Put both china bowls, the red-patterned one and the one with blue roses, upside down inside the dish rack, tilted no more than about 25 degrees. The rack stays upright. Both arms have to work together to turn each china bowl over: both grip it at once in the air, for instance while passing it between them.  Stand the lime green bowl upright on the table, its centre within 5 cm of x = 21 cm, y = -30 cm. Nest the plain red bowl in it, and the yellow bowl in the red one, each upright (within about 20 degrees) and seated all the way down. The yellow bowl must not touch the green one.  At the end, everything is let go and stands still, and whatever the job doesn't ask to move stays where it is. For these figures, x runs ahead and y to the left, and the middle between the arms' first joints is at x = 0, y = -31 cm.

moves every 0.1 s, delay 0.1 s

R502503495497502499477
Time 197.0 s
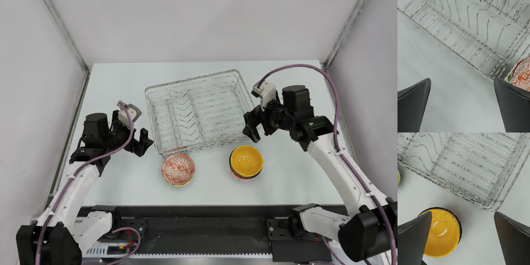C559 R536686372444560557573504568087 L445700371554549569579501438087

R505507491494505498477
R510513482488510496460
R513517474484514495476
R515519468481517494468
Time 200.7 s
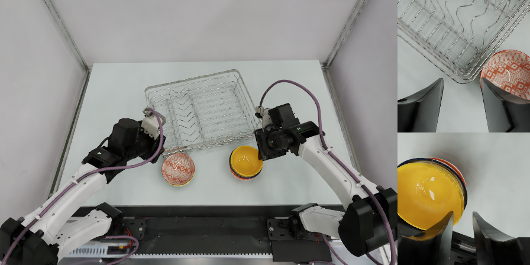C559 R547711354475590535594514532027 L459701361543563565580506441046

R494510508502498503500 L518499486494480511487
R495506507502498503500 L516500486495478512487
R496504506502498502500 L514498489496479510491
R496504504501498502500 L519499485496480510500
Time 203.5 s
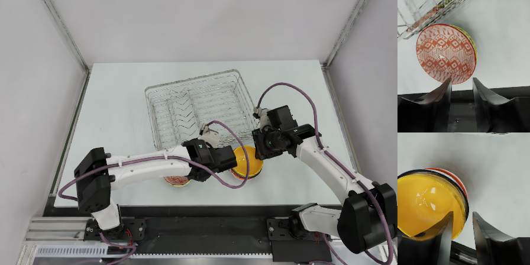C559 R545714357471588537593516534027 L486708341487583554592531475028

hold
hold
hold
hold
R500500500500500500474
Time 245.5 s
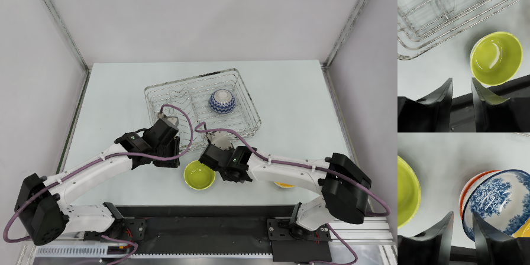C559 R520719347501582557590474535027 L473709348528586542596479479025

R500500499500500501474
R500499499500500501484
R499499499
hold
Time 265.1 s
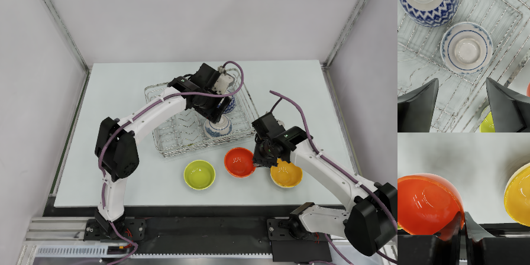C559 R540712347489593534596519479005 L504701391541583539571498430065

R469477487500515498496 L454503487499502503500
R468480488500516498496 L457499488500503502500
R467483489501516498496 L457495489501503500500
R466485490502517498496 L457492490502503500500
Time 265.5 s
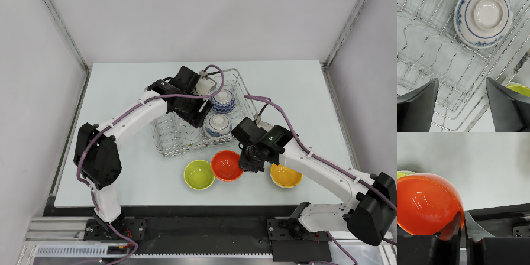C559 R528707341492594533595517472005 L489701386538585537572498431065

R465486490502517498496 L458494489502503500500
R464490490503517498496 L458496489501503500500
R464492490503517499496 L458498487501504500500
R465495491503516499496 L457499487500504501500
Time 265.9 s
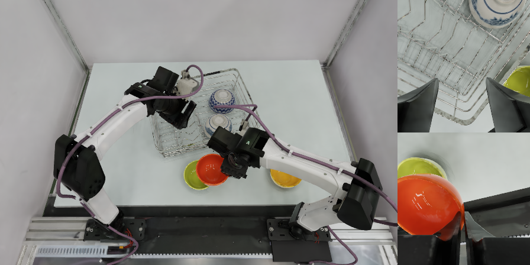C559 R515705336497595533592516463005 L475697383539583539573498431065

R472496494504514499496 L456500485499504501500
R478496498504512499496 L456500484498504501500
R484496500504511499496 L457502483498505502500
R491495503504508498496 L457503481497505502500
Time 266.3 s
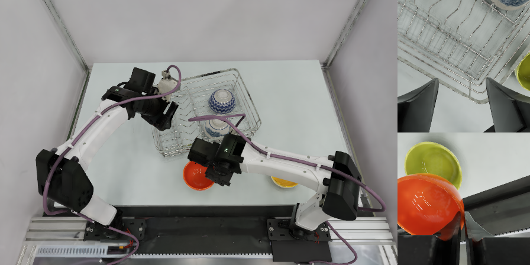C559 R506706331500595532588515454005 L461694381539582541573499432065

R496495504504506498496 L457503480497505502500
R500494505504504498496 L458503480496505501500
R502493506504503498496 L460504480496505501500
R501493506504502498496 L466505481496506501500
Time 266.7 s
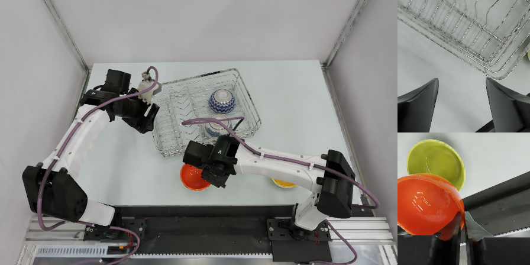C559 R504706331502595532585515450005 L447692378538582542574500433065

R501493506504501498496 L472507481496506501500
R500495505504501499496 L478507483496506500500
R502498503 L483507485496506500500
R502500501 L490508488496505499500
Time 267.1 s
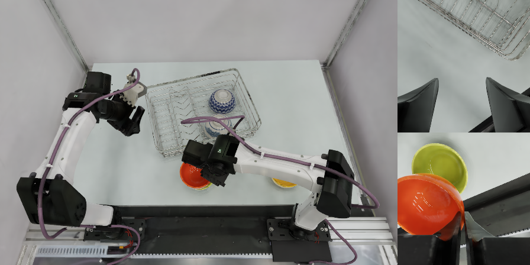C559 R503704332503594535585516450005 L437690375538582542573501432065

L493508489496505499500
L494507490496504499500
L493507490496504499500
L492506490496503499500
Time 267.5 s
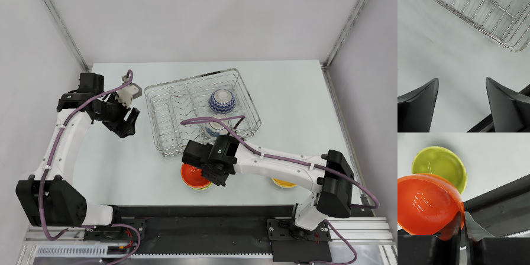C559 R504704333504593536585516449005 L433690374538583541572501431065

L493506491497503499500
L493505491497503499500
L496504492497503499500
L498505493497503499500
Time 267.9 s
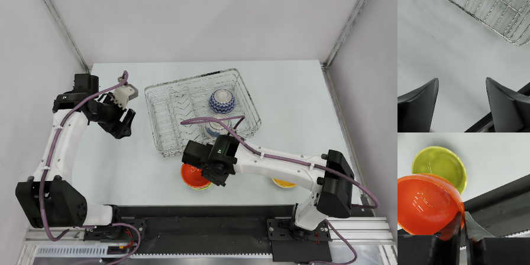C559 R504704332504593536585516449005 L431690372538583541572501431065

L501505494497503499500
L501505495497503498500
L501505495497503498500
L501504496497502498500
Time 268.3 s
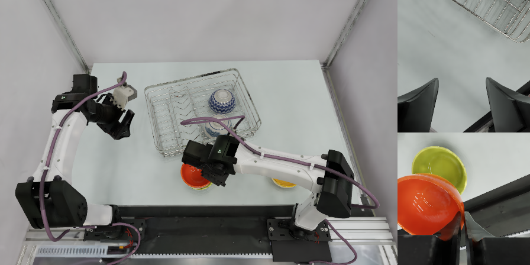C559 R504704332504593536585516449005 L430691372538583540572500430065

L502504497498502499500
L502504498
L501504499
L501504499
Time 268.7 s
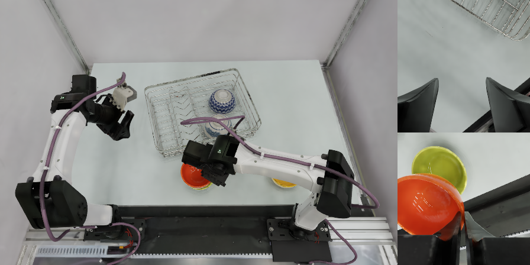C559 R504704332504593536585516449005 L430691371540583539570499429065

L501504499
L500504499
L500503500
L500502500
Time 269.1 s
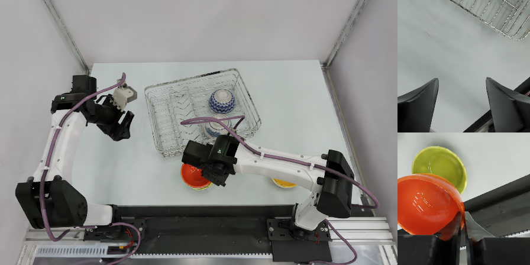C559 R504704332504593536585516449005 L430691371540583538570499429065

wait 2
R500506505
R501512510
R503524516
R506532518
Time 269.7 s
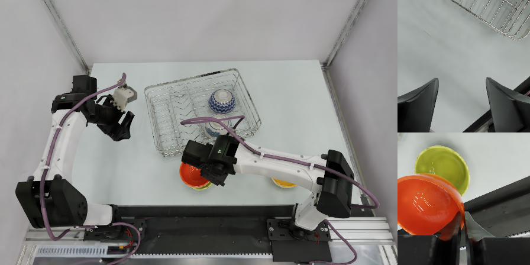C559 R503705333502593537584518450005 L430692371540583538570498429065

R506533517
R502529511
R499525506
R500523503
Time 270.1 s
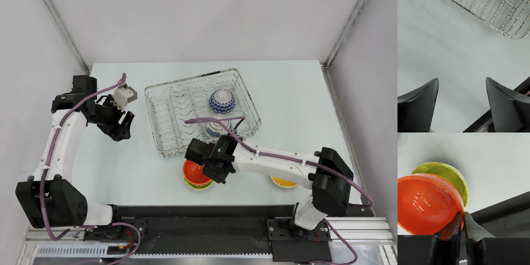C559 R505713338504593537584517449005 L430692371540583538570498429065

R501520502
R502518502
R502514502
R503514502
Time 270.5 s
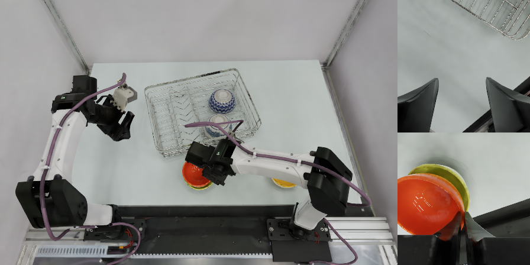C559 R504717338502593537584518450005 L430692371540584538570498429065

R504515501
R505517501498499498496
R506516500498499498496
R505512501498499498496
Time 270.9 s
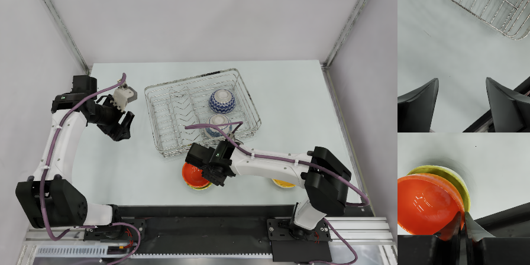C559 R504720338502593537584518450005 L430692371540584538570498429065

R504509500
R504507500
R504507500
R505507500
R505507500
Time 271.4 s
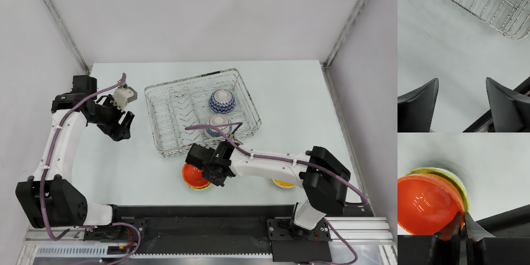C559 R504721338502593537585518450005 L430692371540584538570498429065

R504505500
R502502500
hold
hold
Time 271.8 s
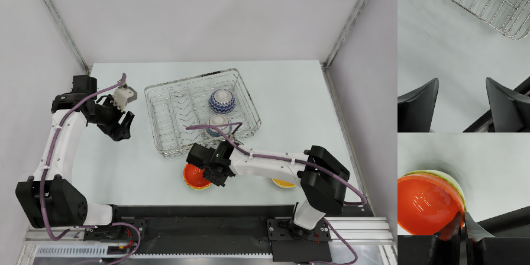C559 R505722338503593536585516450005 L430692371540584538570498429065

hold
R501500500500500500520
R501500500500500500520
R501500499500500500518
hold
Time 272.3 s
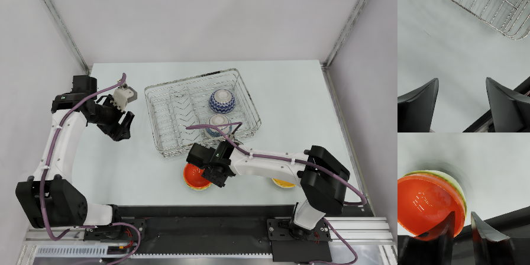C559 R505722339503593536585517450023 L430692371540584538570498429065

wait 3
R501488499
R503477498
R511465497500497499500
R517452497501494499500
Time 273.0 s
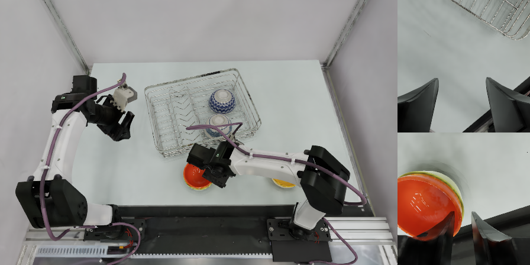C559 R506722338505594535586514450024 L430692371540584538570498429065

R528457499501487497500
R539469499501481494500
R548483499500476491500
R553494496500473488500
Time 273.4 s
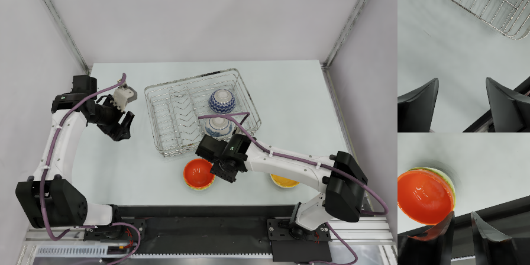C559 R513711338501593537590515459024 L430692371540584538570498429065

R539498495499478490500
R536498496499477491500
R537497497499476491500
R531499498499481493500
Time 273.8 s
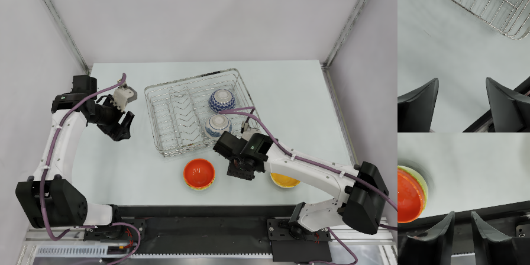C559 R526710338502593537597506478024 L430692371540584538570498429065

R533496498500479493500
R534496498500476492500
R529499498500481493500
R533498498500479493500
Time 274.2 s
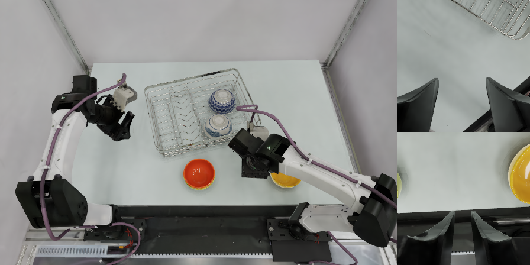C559 R537710338502593537600500496024 L430692371540584538570498429065

R532498498500478493500
R529499498499481493500
R526498498500481494500
R521498498499482494500
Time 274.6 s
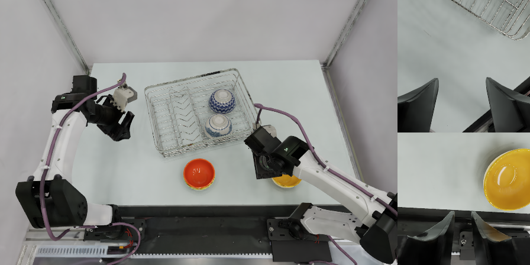C559 R546710337501593538599494512024 L430692371540584538570498429065

R522500498499484495500
R519499498499486496500
R515499498499487496500
R509499498499490497500
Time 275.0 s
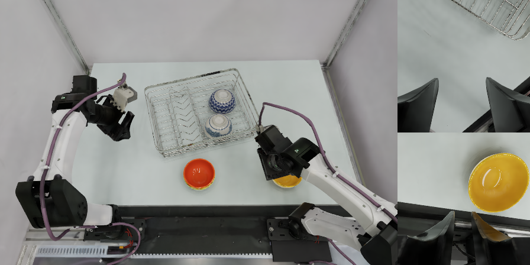C559 R553709337500593537597490524024 L430692371540584538570498429065

R507499498499492498500
R507500498499493498500
R508500498500494499500
R509499498500493499500
